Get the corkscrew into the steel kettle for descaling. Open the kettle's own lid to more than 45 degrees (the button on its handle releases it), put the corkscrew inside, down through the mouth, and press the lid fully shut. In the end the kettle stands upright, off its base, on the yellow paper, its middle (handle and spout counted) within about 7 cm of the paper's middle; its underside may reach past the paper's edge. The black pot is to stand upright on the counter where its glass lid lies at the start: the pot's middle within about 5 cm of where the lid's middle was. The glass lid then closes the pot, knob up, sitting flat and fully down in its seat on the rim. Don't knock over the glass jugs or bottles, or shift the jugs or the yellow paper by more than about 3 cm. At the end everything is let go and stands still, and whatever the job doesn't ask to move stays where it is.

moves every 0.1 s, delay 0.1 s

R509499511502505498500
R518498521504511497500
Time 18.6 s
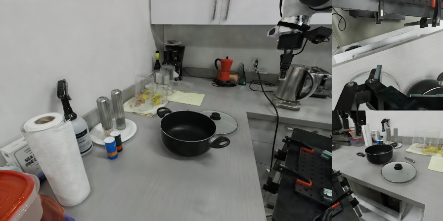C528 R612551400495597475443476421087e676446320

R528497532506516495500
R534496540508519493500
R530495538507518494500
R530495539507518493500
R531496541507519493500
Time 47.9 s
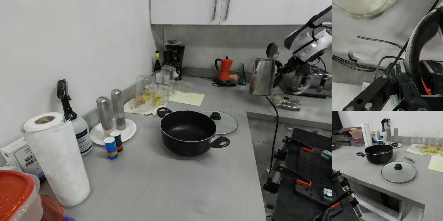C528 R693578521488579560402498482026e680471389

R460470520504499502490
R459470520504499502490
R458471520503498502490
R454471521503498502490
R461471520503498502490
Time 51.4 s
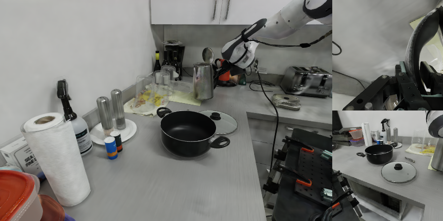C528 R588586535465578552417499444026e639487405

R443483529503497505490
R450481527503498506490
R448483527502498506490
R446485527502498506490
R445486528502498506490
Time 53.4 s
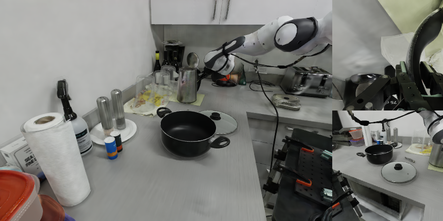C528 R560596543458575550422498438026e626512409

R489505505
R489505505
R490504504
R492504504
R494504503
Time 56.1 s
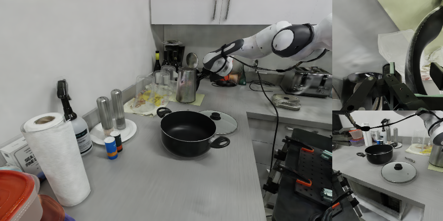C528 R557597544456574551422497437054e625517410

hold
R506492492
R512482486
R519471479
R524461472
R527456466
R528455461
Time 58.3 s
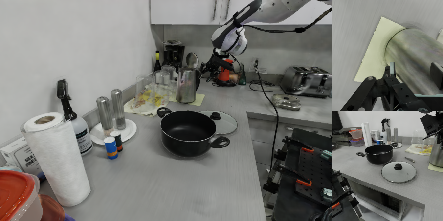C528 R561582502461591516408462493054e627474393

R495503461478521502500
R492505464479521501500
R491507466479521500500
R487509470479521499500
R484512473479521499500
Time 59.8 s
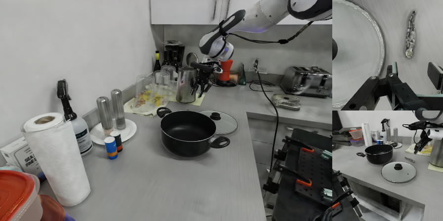C528 R545599474465590474425490566048e617485395

R487506499493509500500
R488505499493508500500
R489504499494507501500
R489503499494507501500
R490503499494507501500
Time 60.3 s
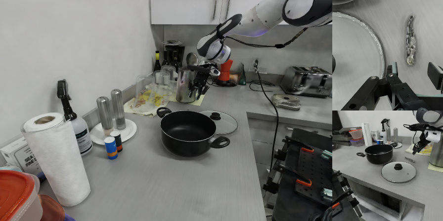C528 R542601473465589470430497571048e615489397

R491501500495506501500
R492500501497504501500
R494498502498503501500
R494497502498503502500
R495497502499503502500
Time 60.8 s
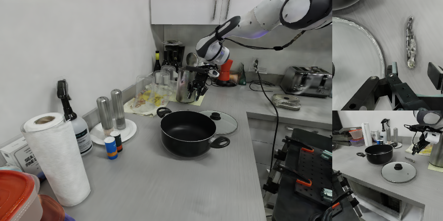C528 R541603472464588467433500574048e615491398

R495497502499503502500
R497498502
R498499501
hold
hold
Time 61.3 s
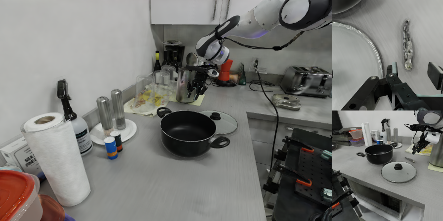C528 R540602472462587468434500576048e614491398

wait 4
R490509495
R480518491500499500500
R474528489
R472533490500498500500
R476530495
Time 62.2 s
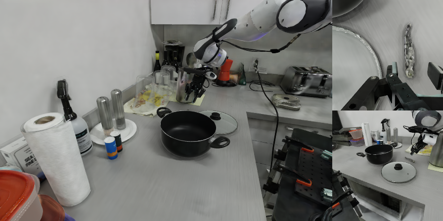C528 R536606469463586466433501574048e612494397

R483528500
R489524504
R492520506502502501500
R493517506502502501500
R493512506502502501500
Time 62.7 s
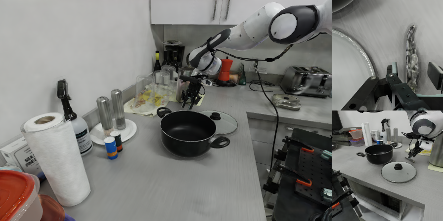C528 R532616467465587464432502573048e609502398

R494510505502502501500
R494509505502502502500
R494510505502502502500
R494511504502502502500
R495510504502502502500
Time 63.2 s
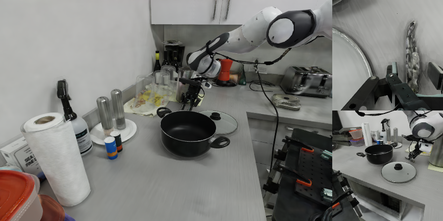C528 R532620467465587465432502573048e608504399

R495507504502502502500
R495504505
R495501505
R495500505
R495500504
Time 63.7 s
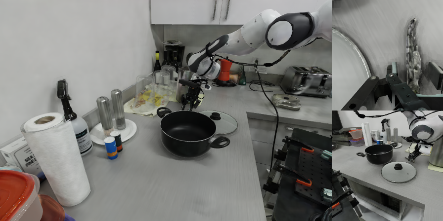C528 R531622467464587465432502574048e608506399

R496501504
R497501503
R499501502
hold
hold
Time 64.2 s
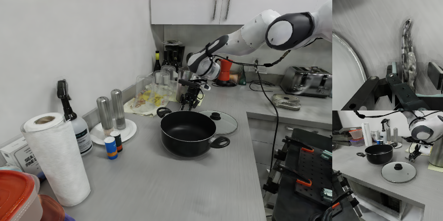C528 R530622468463587467433500575048e608506399

hold
hold
hold
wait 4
R501500499500499499460
R501500499500499499460
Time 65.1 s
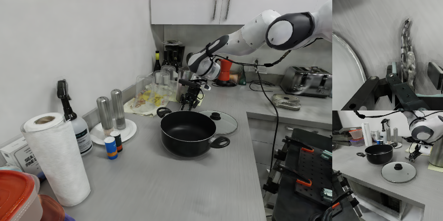C528 R530622468462586467434500575047e608506400

R501500499500499499460
R501500499500499499465
R501500499500499499475
R501500499500499499481
R501500499500499499481
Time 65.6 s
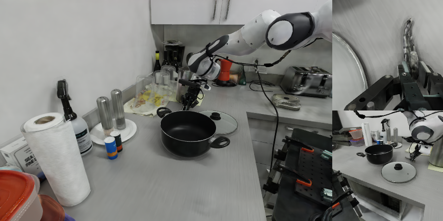C528 R530622468462586467434500575019e608506399

R501500499500499499481
hold
hold
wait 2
R502489499
R502477498
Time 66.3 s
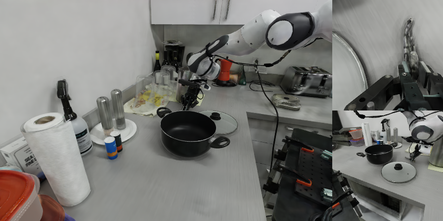C528 R530622468463587467433500574019e608505399

R507459494
R511442490501501500490
R513428492507497498490
R514421494512494497490
R512423498517491496490
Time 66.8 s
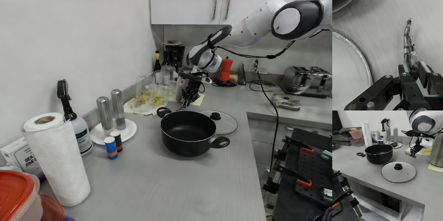C528 R531609469464588469431498572019e609496396

R509429502521489497490
R508436505523488497490
R507441508524488497490
R507442509524488497490
R506442511524487497490
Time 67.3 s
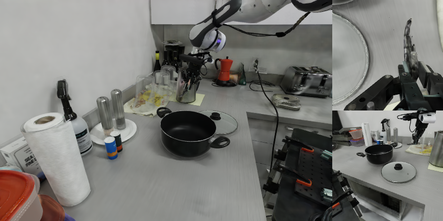C528 R532584472473596488421485559019e610478386

R506441511524487497490
R505441512523487497490
R505442513523487497490
R504444515523486497490
R503449519524486496490
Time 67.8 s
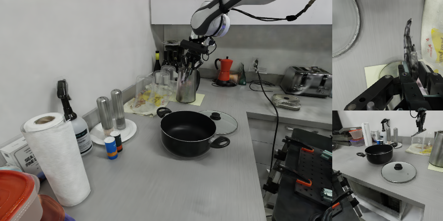C528 R533563479480597512411477539019e612467376

R501453522523486496490
R499460527523486495490
R498464531523486494490
R497470537523486493490
R494474541523486492490
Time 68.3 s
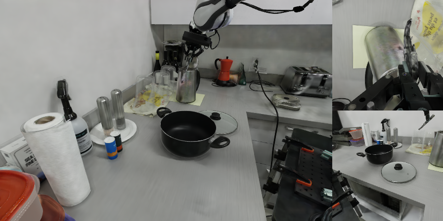C528 R533547489484592536404477517019e613463372

R491480546522487492490
R488485552522487491490
R487492544517490494490
R485496543516491494490
R485496541514492494490
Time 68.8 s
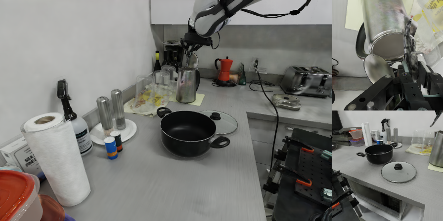C528 R534541503488583555401487499019e610467373

R485495539514492494490
R485495535513493495490
R486495531511493496490
R487495527510494497490
R488495523509495498490
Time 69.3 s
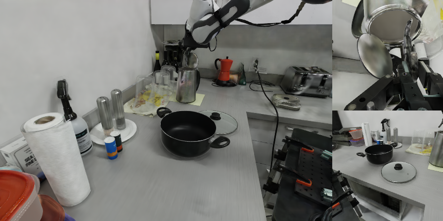C528 R532541513491576564401495491019e606473377

R489494521508495499490
R490495519507495499490
R490495518507496499490
R490495518507496499490
R491496517506496500490
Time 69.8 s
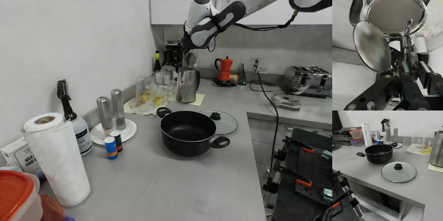C528 R531541518491573568401500488019e604477379

R491496513505497500490
R492496511504497501490
R493496509503497501490
R493496508503497501490
R494496508503497501490
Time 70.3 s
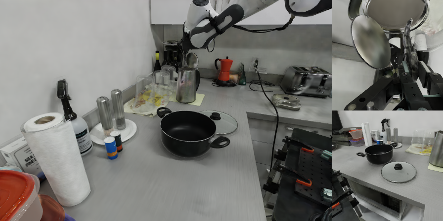C528 R530541519492571570401501487019e603479380

R494496508503498502490
R495497507502498502490
R496499505
R497500502
R498500500
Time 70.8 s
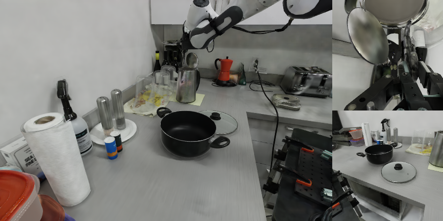C528 R529540521490569572401501485019e603480381

R498500498
R499500498
R499500498
R499501498
R500501498
hold
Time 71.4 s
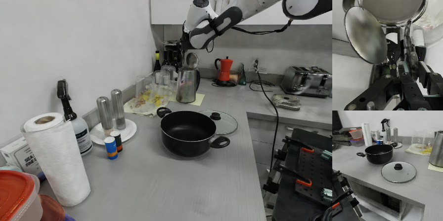C528 R529540522489569572401500484019e603480381

hold
hold
hold
R509507488498495499490
R517514478497491499490
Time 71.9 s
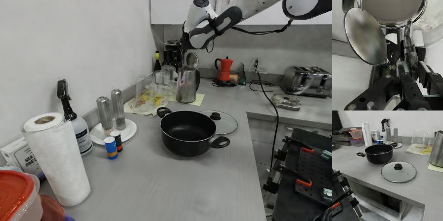C528 R529540522489569571401500484019e603480381

R518514478497491499490
R518524481495494499490
R514532486493497499490
R509531489493499499490
R507537493493499499490
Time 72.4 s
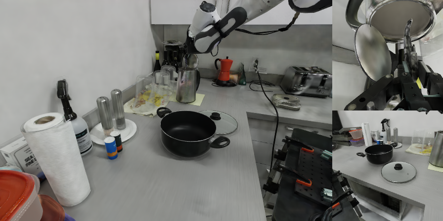C528 R533548518484572567403501476019e606477382

R506538496494499499490
R505538499494500498490
R505536500495500498490
R503531501496500498490
R501525502496500499490
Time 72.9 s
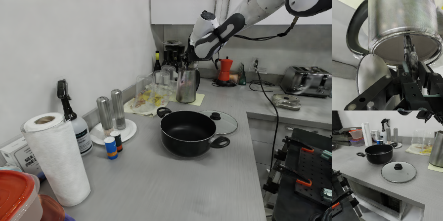C528 R535561517485577562403500476019e606480385

R500520503497500499490
R499514504
R500512503
R499511503498501498490
R499512502
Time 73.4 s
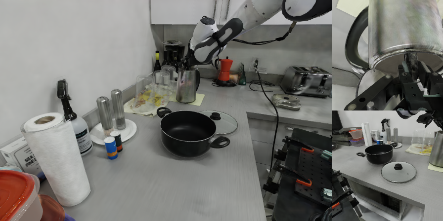C528 R536566518484579559403500475019e606483387

R500513502497501498490
R500514502497501498490
R501511502
R500508502
R500505501
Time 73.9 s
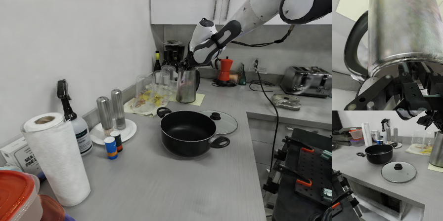C528 R536570518485580558403500476019e606485388

R500504501
R500504500
R500504500
R500503501
R500502501500500500514
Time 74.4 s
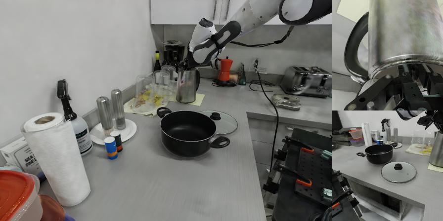C528 R536570518486581557403500476019e606485388

R500501501500500500513
R500501500500500500513
R500500500500500500505
hold
hold
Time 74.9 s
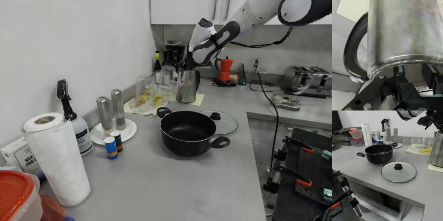C528 R535571518486581557403500476032e605486388

hold
hold
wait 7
R502487495
R503473490
R506459484500499500500
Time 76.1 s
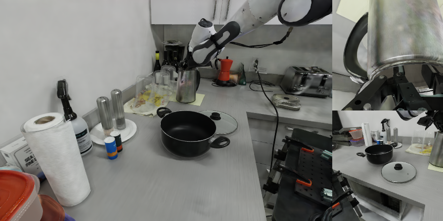C528 R535571518486581557403500476032e605486388

R509449478499497499500
R518439470498493499480
R525433464497489498480
R536434468496484498471
R544437473495481498481
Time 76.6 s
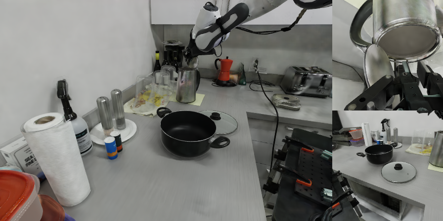C528 R537551515482580557405501469014e611475384

R548457488496481499491
R548475501497483499500
R541491508498486499500
R536500515499486499500
R532502519499486499500
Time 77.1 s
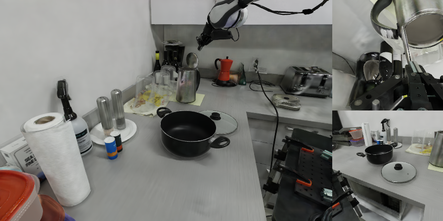C528 R552537516472582550413500451000e625464383

R527500521499487500500
R512508528500490500500
R497517533500492500500
R488519527501495500500
R477525527501497501500
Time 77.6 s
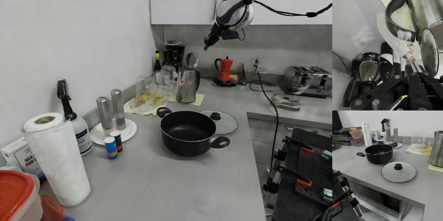C528 R562539524466583544421500439000e631468389

R472528528
R475522524
R468518512
R463513500
R467507495
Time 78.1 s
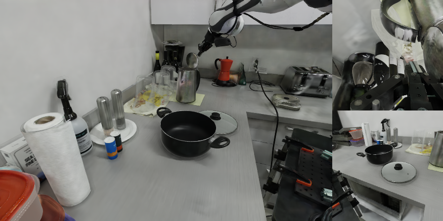C528 R554548530464583542423499436000e627478396

R467504487
R469503483502503498500
R476502485502504498500
R475507480502504498500
R476513477503504498500
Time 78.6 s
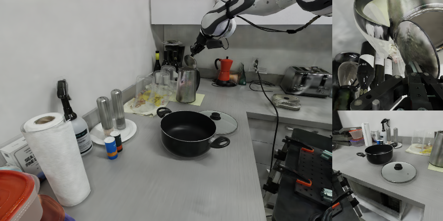C528 R541550524462583540424498435000e622480395

R478518475503504498500
R480521474503503498500
R484521475502503498500
R488519479502504498500
R495513486503504498500
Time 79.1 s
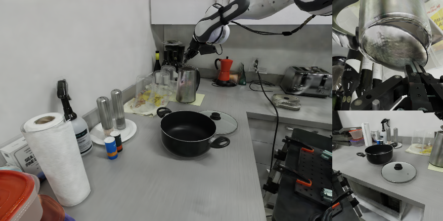C528 R530557515462583540424497435000e617480393

R500513491503504498500
R503515493502503498500
R504518493502503498500
R505517493502503498500
R505519493501503498500
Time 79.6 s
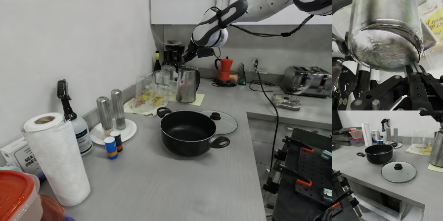C528 R528559513462583542424498435000e615480392

R505521493501503498500
R505523493501503497500
R504525492500502497500
R504527492500502497500
R505525493500502497500
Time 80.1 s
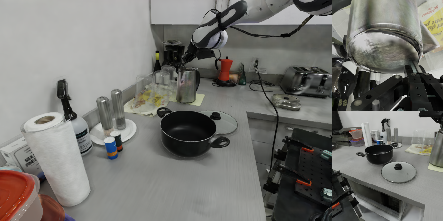C528 R528561513462582543424498435000e615480392

R505523493500502497500
R505521494500502497500
R505519494501502497500
R505517495501502498500
R505517495501502498500
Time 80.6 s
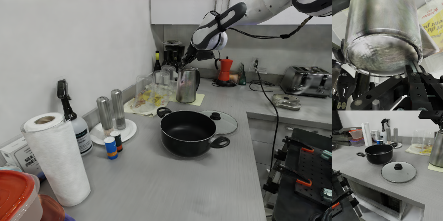C528 R528563512462582542424498435000e615481392

R505515495500503498500
R505509497
R505509497
R505509497
R505509497
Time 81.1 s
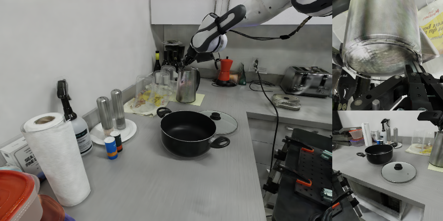C528 R528565512463582544423499436000e614481391

R505509497
R505509497
R505509497
R505509497
R506509497
R506509497
R508493494
R511477492
R518478479497501496500
R525480466495501494500
R526482461494501494500
R528491456493501494500
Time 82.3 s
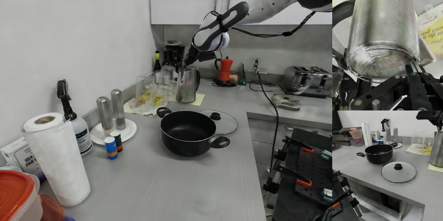C528 R531564508466584542423500436000e615477389

R529499455493501493500
R530506454492501493500
R523502465494501495500
R522502465495501495514
R523502464494501495500
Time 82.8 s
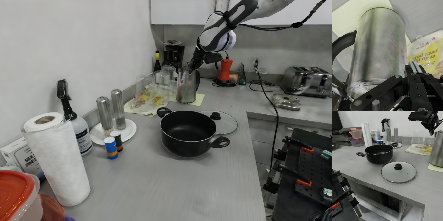C528 R538569496471589534423500436000e618470384

R525505460494501494500
R520499468495501495491
R521500467495501495500
R521501465495501494500
R524505461494501494509
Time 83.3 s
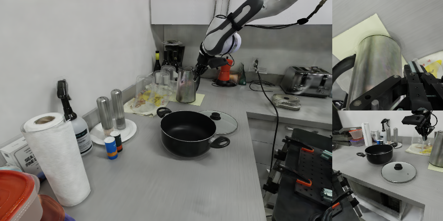C528 R545577484477594527423499436003e620466381

R519500469496501495509
R519500469495501495518
R521501467495501495512
R523504463494501494509
R518500471496501496500
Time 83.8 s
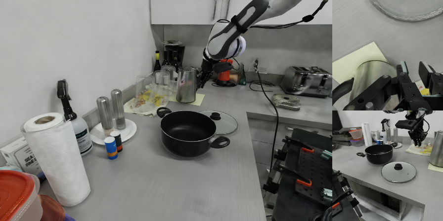C528 R552584472483597519423499436024e621463378

R518501469496501495515
R519502468495501495515
R522505463494501494515
R517500472496501496508
R518500471496501495517
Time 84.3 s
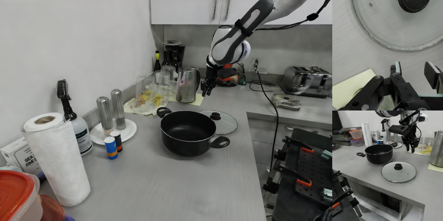C528 R558592460490599511423499436039e621461376

R518500471496501495517
R518502470496501495517
R516500472496501496511
R514498476497501496516
R512495481497501497514
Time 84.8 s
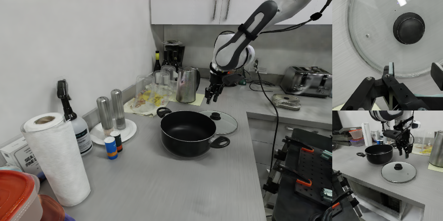C528 R564598450495600505423499436058e621460374

R509493485498501497511
R507491488
R506490490
R505490491500501498500
R505489492
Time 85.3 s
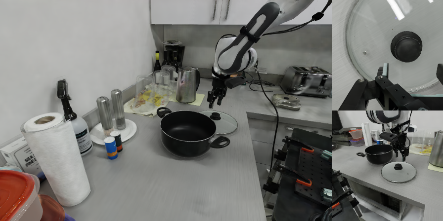C528 R567601444498600501423499437070e621459373

R504490493500501498500
R503489494
R502488496
R501486498
R500485500
